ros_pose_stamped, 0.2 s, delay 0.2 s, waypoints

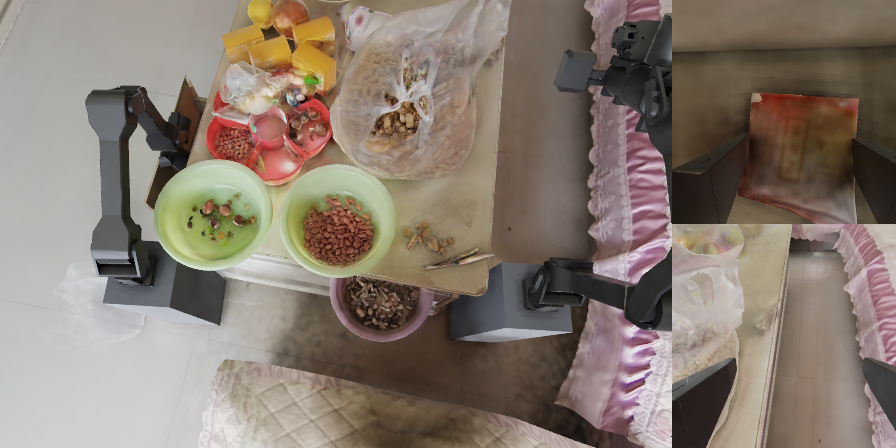R 358 -423 748, 79 -1 -62, -2 -100 -1, 86. L 316 375 201, -4 -36 -93, -99 15 -1, 64. Camera -164 9 1386, 30 1 -95, 6 -100 1
right_pose: {position: {x: 0.3577, y: -0.4231, z: 0.7478}, orientation: {x: -0.899, y: 0.012, z: -0.437, w: 0.001}}
right_gripper: {position: 0.0860}
left_pose: {position: {x: 0.3159, y: 0.3752, z: 0.2010}, orientation: {x: 0.642, y: -0.745, z: 0.124, w: 0.134}}
left_gripper: {position: 0.0640}

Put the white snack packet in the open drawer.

right_pose: {position: {x: 0.3576, y: -0.4231, z: 0.7483}, orientation: {x: -0.899, y: 0.011, z: -0.438, w: 0.001}}
left_pose: {position: {x: 0.3161, y: 0.3750, z: 0.2000}, orientation: {x: 0.641, y: -0.746, z: 0.124, w: 0.133}}
left_gripper: {position: 0.0822}
